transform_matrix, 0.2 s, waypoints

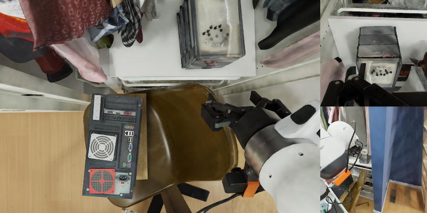R 473 154 243, 45 22 -86, -43 90 0, 89. Camera 372 317 731, 5 -7 -100, 37 -93 8
matrix: -0.783 -0.428 0.452 0.473 -0.368 0.904 0.219 0.154 -0.502 0.005 -0.865 0.243; gripper: 0.089

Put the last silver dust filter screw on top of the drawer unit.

matrix: -0.785 -0.424 0.451 0.473 -0.369 0.905 0.210 0.154 -0.497 -0.002 -0.868 0.241
